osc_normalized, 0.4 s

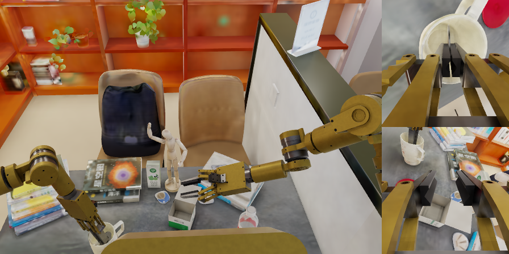R 494 -6 222, 23 81 -53, 95 -6 31, 30. L 406 278 84, -11 -26 -96, -40 -87 28, 2. Camera -111 15 1014, 76 -4 -65, -5 -100 1

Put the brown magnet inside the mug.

[0.000, 0.000, 0.000, 0.000, 0.000, 0.000, 0.30, 0.008, 0.003, -0.012, 0.012, 0.005, 0.005, 0.66]
